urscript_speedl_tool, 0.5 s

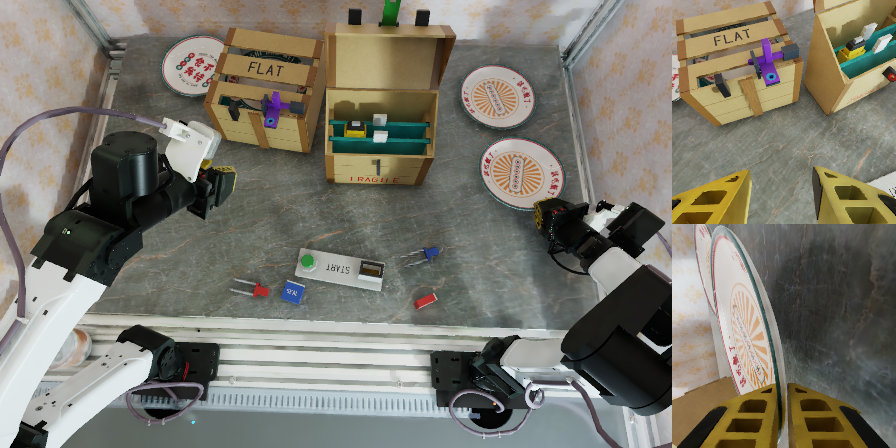R 410 787 299, -24 59 77, 16 80 -57, 5. L -198 595 298, 38 62 69, 87 0 -48, 37. Camera 844, -1 95 32, 100 1 0

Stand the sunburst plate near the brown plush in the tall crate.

speedl(in_tool([-0.004, 0.003, -0.003, -0.01, 0.00, -0.01]), a=5) # right
rq_move(255) # right
speedl(in_tool([0.000, 0.000, 0.000, 0.00, 0.00, 0.00]), a=5) # left
rq_move(158) # left
